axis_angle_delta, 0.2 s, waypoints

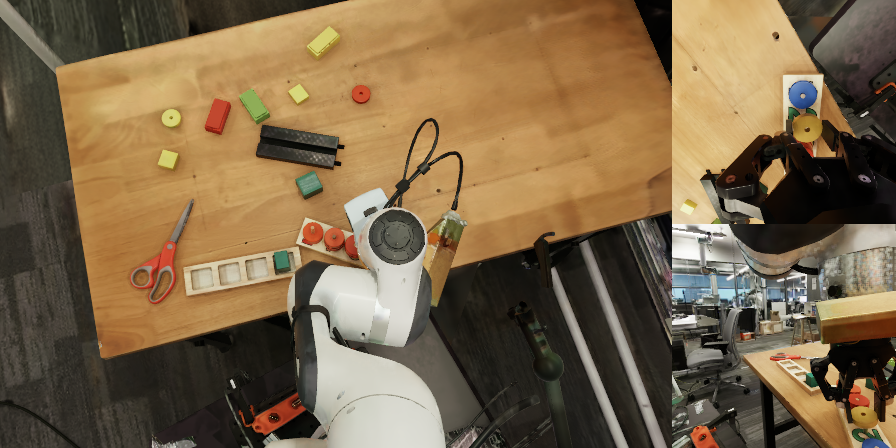R 285 -208 52, 11 -8 -99, -69 71 -14, 37. Camera 119 -40 1118, 23 -11 -97, -44 -90 0

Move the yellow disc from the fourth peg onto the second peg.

position: 0.2 0.3 0.0; rotation: -0.01 -0.55 -0.84 0.2; gripper: 0.0
